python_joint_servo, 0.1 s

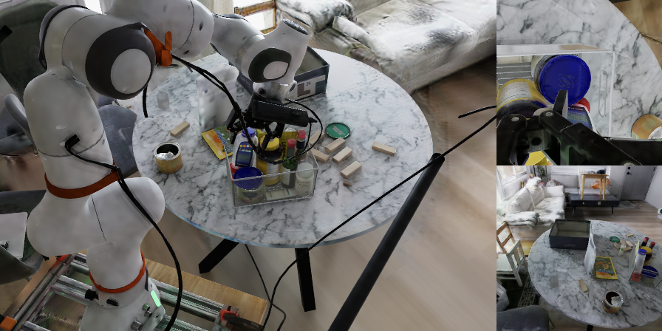R joints 44 4 -68 -125 13 108 -62, 422 -146 224, -25 25 -94, -47 81 34, 85. Camera -408 -471 1058, 65 25 -71, 36 -93 -1
arm.servo_j([0.771, 0.065, -1.193, -2.184, 0.220, 1.886, -1.089])
arm.gripper.move(0.085)

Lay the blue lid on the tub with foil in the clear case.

arm.servo_j([0.768, 0.073, -1.191, -2.158, 0.193, 1.842, -1.048])
